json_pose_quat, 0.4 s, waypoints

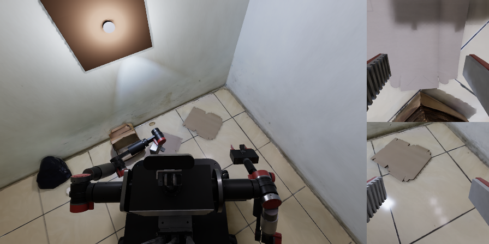R 310 -392 338, 78 2 -62, 2 -100 -1, 70. L 359 139 127, -11 5 -99, -93 36 12, 61. Camera -129 -40 1490, 48 -1 -88, -2 -100 0
{"right": {"position": [0.310, -0.392, 0.338], "rotation": [0.010, -0.901, -0.008, -0.434], "gripper": 0.070}, "left": {"position": [0.359, 0.139, 0.127], "rotation": [0.030, 0.564, -0.823, -0.052], "gripper": 0.061}}

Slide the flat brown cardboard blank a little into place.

{"right": {"position": [0.310, -0.395, 0.339], "rotation": [0.010, -0.900, -0.009, -0.435]}, "left": {"position": [0.328, 0.146, 0.085], "rotation": [0.048, 0.560, -0.824, -0.078], "gripper": 0.060}}
